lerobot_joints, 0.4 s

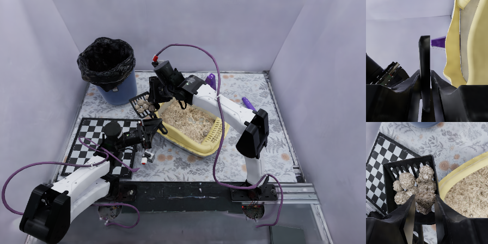R joints 52 114 115 -39 3 31, 330 130 259, 53 59 -61, 46 -81 -37, 26. L joints -21 49 12 34 51 94, 228 99 222, 31 -95 -3, 2 4 -100, 12. Camera -193 19 887, 54 -2 -84, -1 -100 2
{"right_j1.pos": 51.7, "right_j2.pos": 113.7, "right_j3.pos": 114.7, "right_j4.pos": -38.7, "right_j5.pos": 2.9, "right_j6.pos": 31.1, "right_grip.pos": 30, "left_j1.pos": -21.1, "left_j2.pos": 48.7, "left_j3.pos": 12.5, "left_j4.pos": 33.6, "left_j5.pos": 51.3, "left_j6.pos": 93.6, "left_grip.pos": 15}

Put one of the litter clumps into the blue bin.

{"right_j1.pos": 52.3, "right_j2.pos": 114.7, "right_j3.pos": 113.5, "right_j4.pos": -29.7, "right_j5.pos": 1.8, "right_j6.pos": 25.7, "right_grip.pos": 0, "left_j1.pos": -21.1, "left_j2.pos": 48.7, "left_j3.pos": 12.5, "left_j4.pos": 33.6, "left_j5.pos": 51.3, "left_j6.pos": 93.6, "left_grip.pos": 0}
